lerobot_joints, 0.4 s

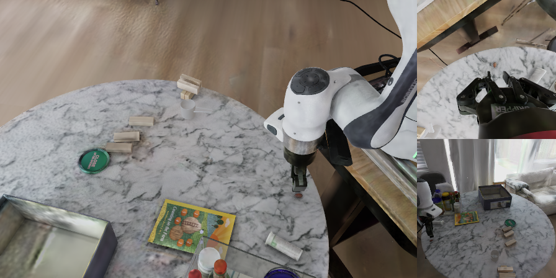R joints -1 0 2 -156 7 152 23, 374 12 69, -10 5 -99, 49 87 -1, 40. Camera 801 377 871, -28 -57 -78, -90 43 0
{"j1.pos": -1.4, "j2.pos": -0.2, "j3.pos": 2.4, "j4.pos": -156.2, "j5.pos": 6.7, "j6.pos": 152.2, "j7.pos": 23.3, "grip.pos": 46}

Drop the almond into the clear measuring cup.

{"j1.pos": -0.6, "j2.pos": 2.4, "j3.pos": 3.2, "j4.pos": -158.0, "j5.pos": 9.4, "j6.pos": 156.5, "j7.pos": 25.8, "grip.pos": 46}
